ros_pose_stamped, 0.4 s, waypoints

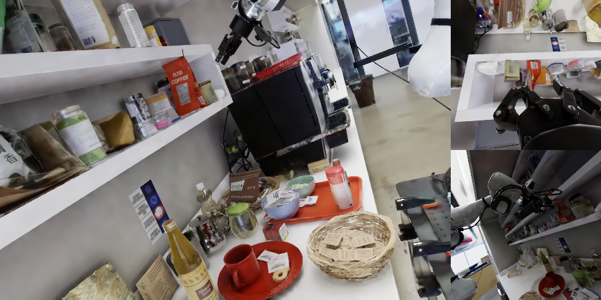R 613 -312 624, 82 7 -56, -4 100 7, 65. Camera 253 757 551, 39 -90 -20, -88 -30 -37
pose: {position: {x: 0.6133, y: -0.3119, z: 0.6245}, orientation: {x: 0.001, y: 0.885, z: 0.039, w: 0.465}}
gripper: {position: 0.0646}

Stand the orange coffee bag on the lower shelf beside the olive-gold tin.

pose: {position: {x: 0.6159, y: -0.3117, z: 0.6272}, orientation: {x: -0.001, y: 0.883, z: 0.042, w: 0.467}}
gripper: {position: 0.0643}
